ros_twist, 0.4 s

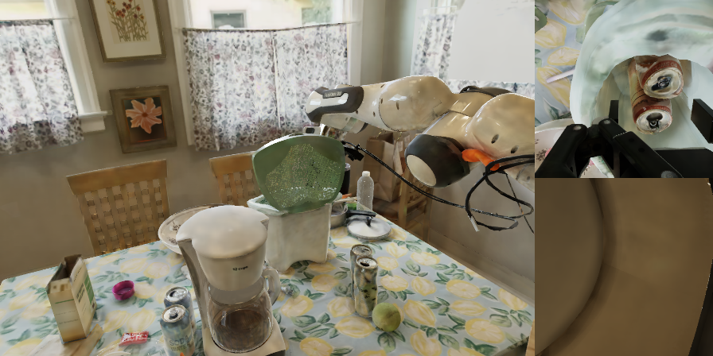R 748 -296 219, 19 32 -93, -79 61 5, 69. Camera 153 554 679, 63 -68 -36, -75 -66 -6

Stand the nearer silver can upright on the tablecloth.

twist: {linear: {x: -0.004, y: -0.080, z: 0.135}, angular: {x: -0.08, y: -0.19, z: -0.04}}
gripper: {position: 0.069}
